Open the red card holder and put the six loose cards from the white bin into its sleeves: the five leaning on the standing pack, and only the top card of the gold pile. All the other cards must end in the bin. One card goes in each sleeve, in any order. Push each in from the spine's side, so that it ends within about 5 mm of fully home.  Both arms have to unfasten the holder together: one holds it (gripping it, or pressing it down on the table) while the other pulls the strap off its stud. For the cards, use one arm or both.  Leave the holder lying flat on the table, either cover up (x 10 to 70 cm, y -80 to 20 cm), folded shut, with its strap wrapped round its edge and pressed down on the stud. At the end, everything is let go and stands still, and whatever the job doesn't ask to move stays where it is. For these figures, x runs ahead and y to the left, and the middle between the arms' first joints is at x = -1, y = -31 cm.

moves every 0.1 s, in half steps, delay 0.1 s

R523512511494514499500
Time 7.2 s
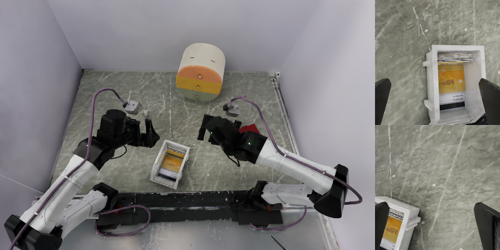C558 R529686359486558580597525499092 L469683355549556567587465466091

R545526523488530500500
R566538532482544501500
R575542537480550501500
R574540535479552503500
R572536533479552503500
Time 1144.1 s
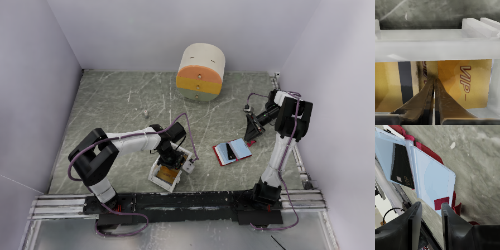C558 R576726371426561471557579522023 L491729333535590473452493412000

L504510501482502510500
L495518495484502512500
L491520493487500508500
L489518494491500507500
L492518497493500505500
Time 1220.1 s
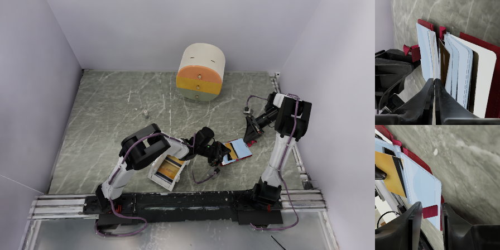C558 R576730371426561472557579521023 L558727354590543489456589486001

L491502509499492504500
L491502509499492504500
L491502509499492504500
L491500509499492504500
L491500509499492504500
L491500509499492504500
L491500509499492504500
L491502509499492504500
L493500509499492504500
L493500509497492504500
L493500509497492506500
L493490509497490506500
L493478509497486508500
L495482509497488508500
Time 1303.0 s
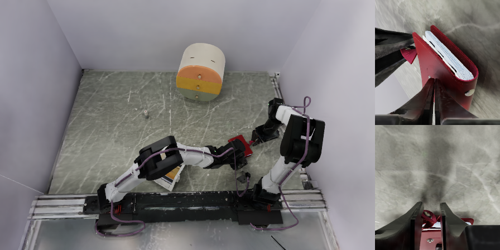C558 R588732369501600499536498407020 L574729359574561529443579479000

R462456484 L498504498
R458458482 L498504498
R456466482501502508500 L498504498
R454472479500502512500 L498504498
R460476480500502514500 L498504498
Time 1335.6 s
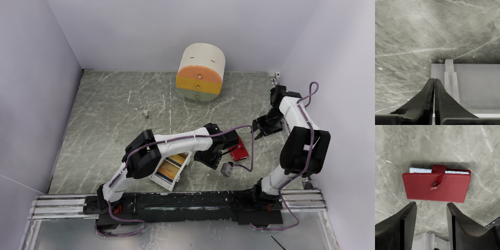C558 R582710368499600500537500407034 L518722340498600499452498412000

L471488516
L485476522505500493500
L493468523505500491500
L499466524506500489500
L497468524505500491500
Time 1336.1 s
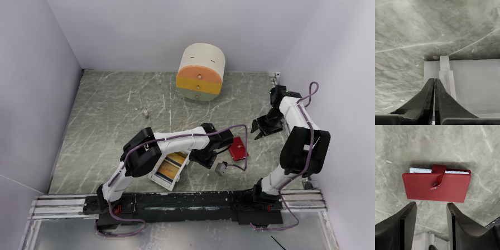C558 R582710368499600500537500407034 L513724342495600497452495412000

L497468520505500491500
L495468520505500493500
L495468520505500493500
L495470518505500493500
L493470519505500493500
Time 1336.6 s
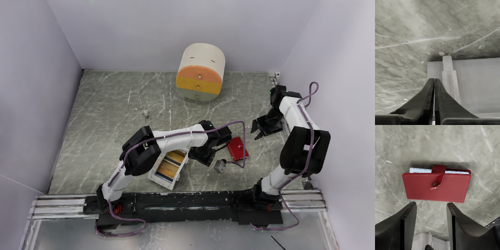C558 R582710368499600500537500407034 L512724344496600497452495412000

L493468521507500493500
L495468518507500493500
L496468514507500493500
L496470512505500495500
L497470510505500495500
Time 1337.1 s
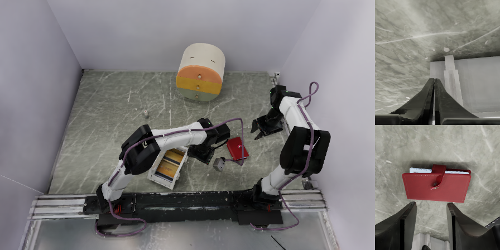C558 R582710368499600500537500407034 L511724346496600497452496412000

L497470510505500495500
L497470508505500495500
L499472506505500495500
L497478504
L498490502
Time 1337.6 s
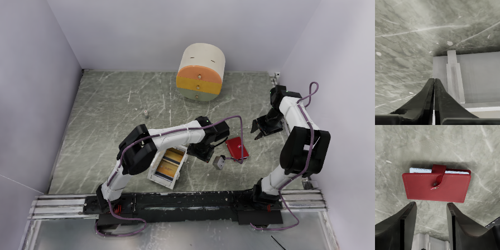C558 R582710368499600500537500407034 L512721347499600499452498412000

hold
L496506499
L498506500
L498506500
L500506500
L500506500
L500506500
L500506500
L500506500
L500506500
L511502494
L522498487
L524468485
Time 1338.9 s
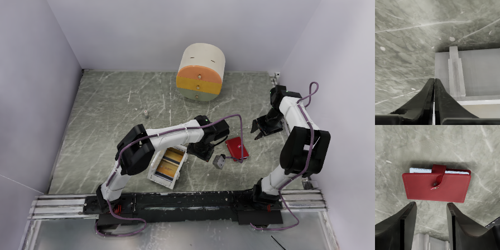C558 R582710368499600500537500407034 L512720348500600500452500412000

L520438487
L514436486
R508472503494500511529 L499430482507496497514
R517442507491500521529 L483430475511496495514
R525414512487500533540 L474418468522496489539
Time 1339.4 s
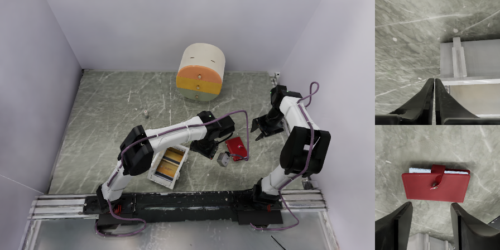C558 R584708369498600499536500407062 L514711347499600502451501413012

R519404507484498540530 L469400465533498479528
R497432490483494534523 L468400469538496473540
R481462477484494528507 L479412479538496471527
R469484473487494520500 L493434491534494473520
R474490484492496515500 L504462499523494479505
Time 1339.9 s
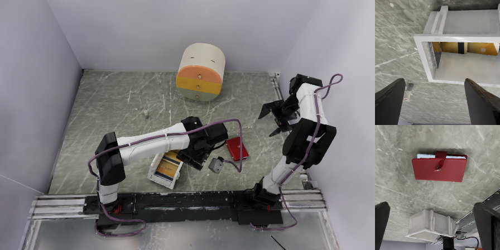C558 R590697371486599494535500406091 L506696341508598520450521416065

R479492493496496512500 L506472499519494482527
R482494497497498510500 L508472499517494482526
R486494500499498508500 L505468495517494482518
R490496503 L505462495517496480500
R495496503 L507462495517496480500
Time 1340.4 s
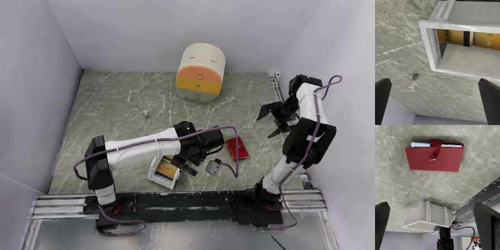C558 R588696370482598492536499407091 L504693340510596527451529417091

L505468495515496480500
L507470495515496482500
L507472495513496482500
L510476497510496483500
L512482500506496485500
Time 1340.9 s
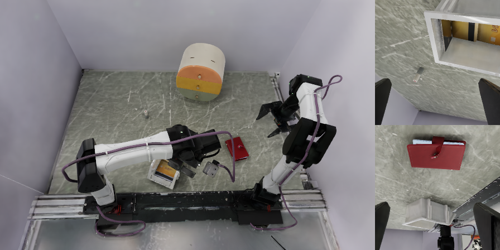C558 R588696370481598492536500407091 L503690339513593534452536420091

L514486500504496486500
L514486500504496486500
L514488500504496486500
L514488500504496486500
L512488500504496488500
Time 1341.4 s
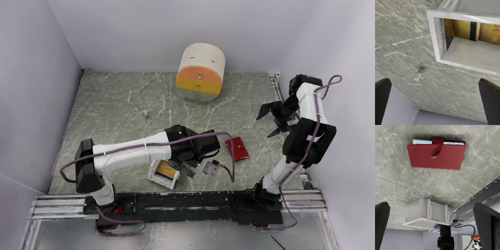C558 R588696370481598492536500407091 L503689339515592535454538420091

L510490497503498490500
L506494499501498494500
hold
hold
hold
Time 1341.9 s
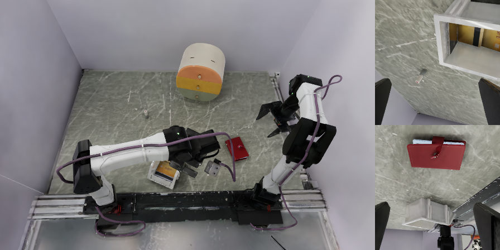C558 R587696370481598492536500407091 L505687339519591537457541420091

hold
hold
hold
hold
hold
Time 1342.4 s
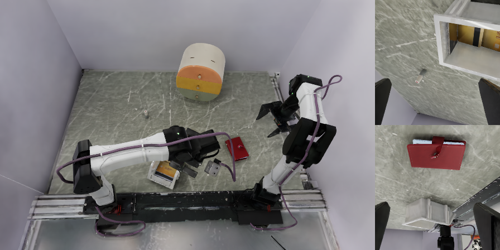C558 R587696370481598492536500407091 L505687339519591537457541420091

hold
hold
hold
hold
hold
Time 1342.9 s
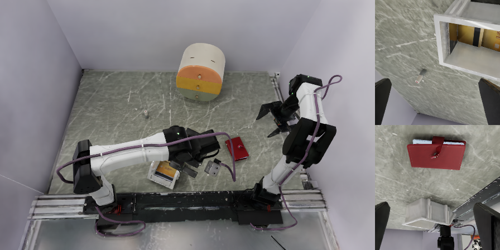C558 R587696370481598492536500407091 L505687339519591537457541420091

hold
hold
hold
hold
hold
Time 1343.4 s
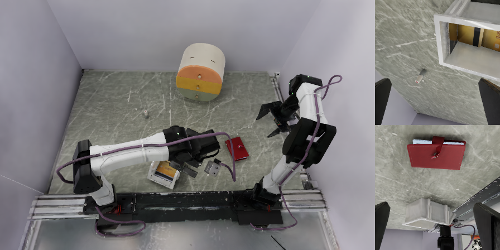C558 R587696370481598492536500407091 L505687339519591537457541420091

done
